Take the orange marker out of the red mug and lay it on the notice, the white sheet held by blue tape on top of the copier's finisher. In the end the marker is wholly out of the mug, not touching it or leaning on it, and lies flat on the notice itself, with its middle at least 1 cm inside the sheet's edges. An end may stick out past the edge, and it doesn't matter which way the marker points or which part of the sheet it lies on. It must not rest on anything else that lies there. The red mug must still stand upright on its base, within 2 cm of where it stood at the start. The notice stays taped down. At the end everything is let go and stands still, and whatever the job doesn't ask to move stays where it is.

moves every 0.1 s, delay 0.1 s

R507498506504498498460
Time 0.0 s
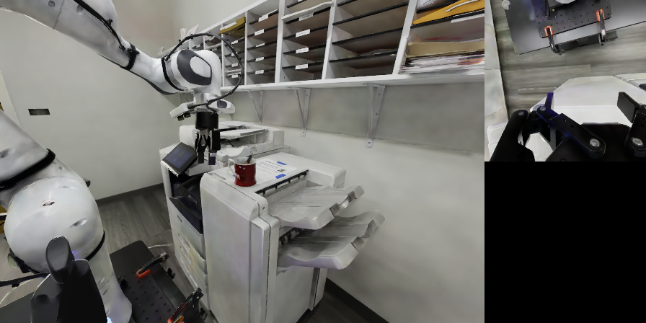C519 R470554395496595470444523580088e402466322

R514495513507496497460
R524491522512493495460
R531488528516490493460
R527488523514492494460
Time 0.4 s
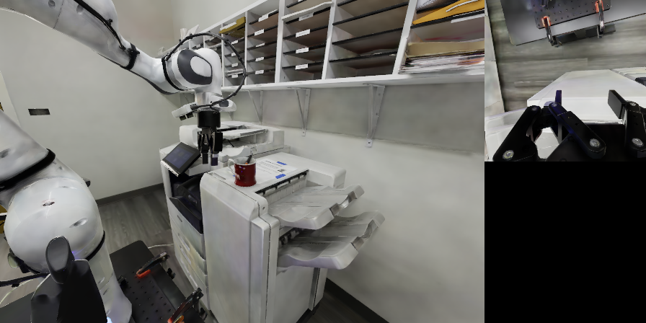C519 R473554398499597474443520580067e402466322

R528486524515491494468
R529484527516490493477
R525485524515491494486
R526484526516491494495
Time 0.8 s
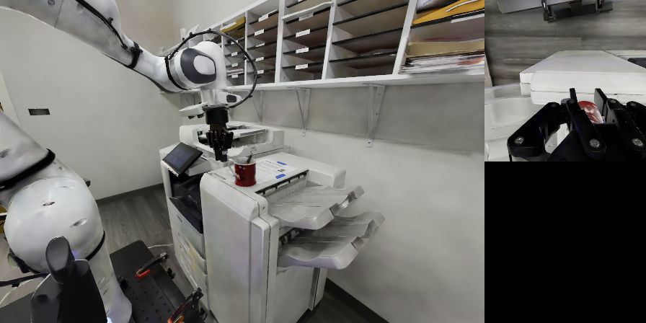C519 R484551407508599490437513576028e402466321

R526484528517490494500
R523486526516491495500
R521488524515491495500
R519491522513492496500
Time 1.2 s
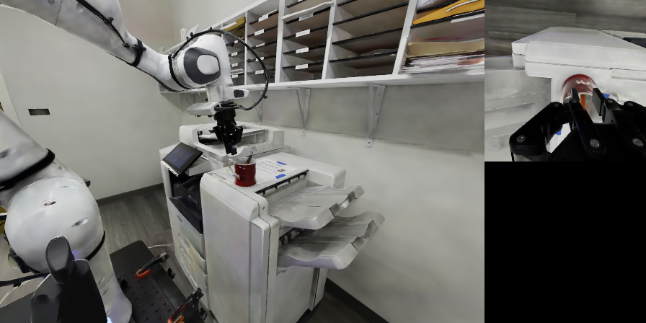C519 R491547414514599504432507573026e403466321

R517492520512493496500
R515494518511494497500
R511496515509495498500
R509497513507495498500
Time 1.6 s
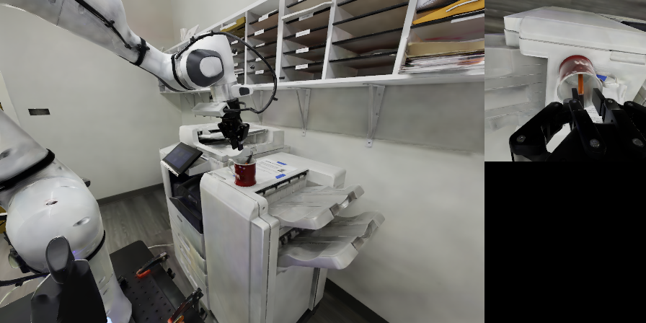C519 R497544419518597517427502569026e404466320

R508497511506496498500
R507497511506496498500
R507497511506496499500
R507497510506496499500
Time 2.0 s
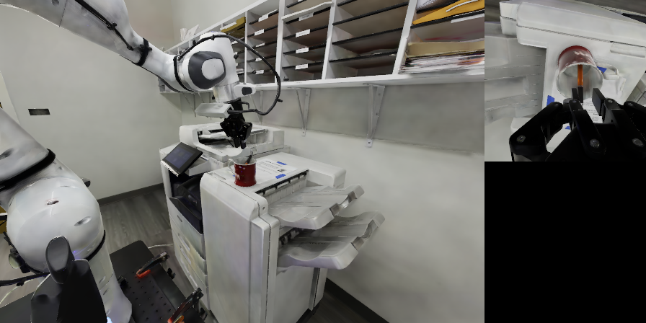C519 R499544422520596521425501567026e405466320

R508497510506496499500
R506498508505497499500
R504499506504498499500
R502499505503498500500
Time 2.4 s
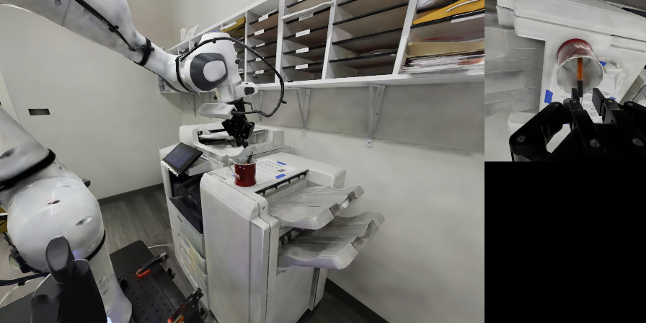C519 R501543423520595525424499565026e406466320

R501499504503498500500
R501499504503498500500
R501499504
R501500503
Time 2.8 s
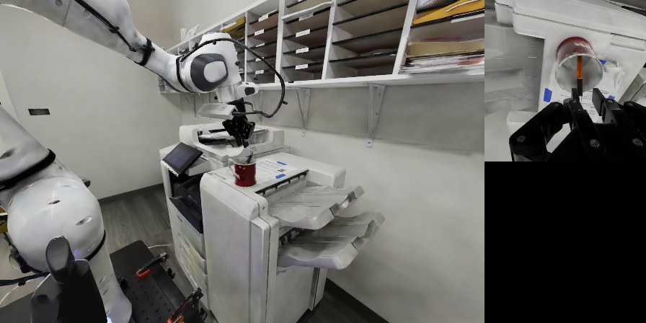C519 R501543424520594527423499564026e406466320

hold
hold
hold
hold
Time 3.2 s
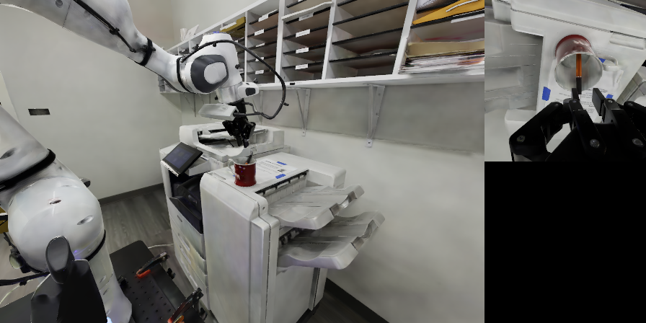C519 R502543425520594528423498563026e407466320

hold
R500509500
R500518501
R502530504500500501500
R503538506501500502500
